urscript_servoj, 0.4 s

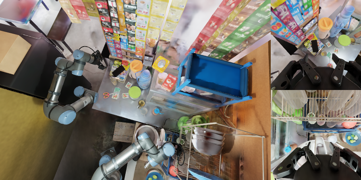R joints -81 -95 -88 -79 81 46, 582 -473 341, 17 -14 -97, -63 -78 0, 72. L joints -45 -54 -110 -84 71 40, 373 449 429, 47 1 -88, 1 -100 -1, 88. Camera 397 -198 1496, 12 25 -96, 90 -43 0
servoj([-1.4190, -1.6513, -1.5280, -1.3795, 1.4090, 0.7995]) # right
rq_move(44) # right
servoj([-0.7924, -0.9409, -1.9198, -1.4739, 1.2471, 0.6921]) # left
rq_move(0) # left

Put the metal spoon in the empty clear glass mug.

servoj([-1.3566, -1.5906, -1.4275, -1.4730, 1.3249, 0.8330]) # right
rq_move(46) # right
